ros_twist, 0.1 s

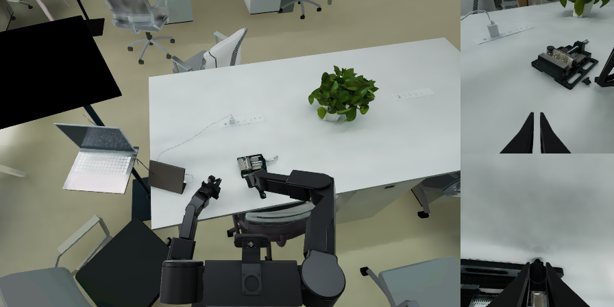R 534 -56 31, 32 14 -94, -38 92 0, 16. L 516 122 78, 80 -52 -30, -55 -84 0, 6. Camera -82 46 1257, 55 1 -84, 0 -100 -1

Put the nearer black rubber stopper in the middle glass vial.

right_twist: {linear: {x: 0.002, y: -0.005, z: -0.040}, angular: {x: 0.00, y: 0.00, z: 0.00}}
right_gripper: {position: 0.011}
left_twist: {linear: {x: 0.000, y: 0.000, z: 0.000}, angular: {x: 0.00, y: 0.00, z: 0.00}}
left_gripper: {position: 0.007}
